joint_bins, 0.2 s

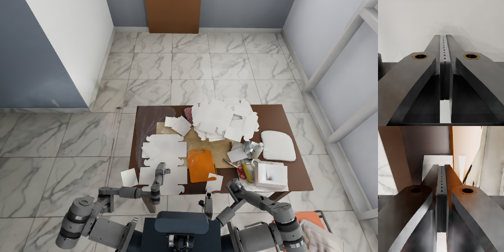R joints -53 111 -14 -100 -27 133 24, 292 -149 18, 91 -9 -41, 41 -4 91, 0. L joints 50 94 -24 -102 8 99 2, 450 148 21, 71 -1 -70, -70 0 -71, 0. Camera -115 -5 1318, 56 0 -83, 3 -100 3

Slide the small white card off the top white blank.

128 128 128 130 125 128 128 0 127 128 127 127 127 129 129 0
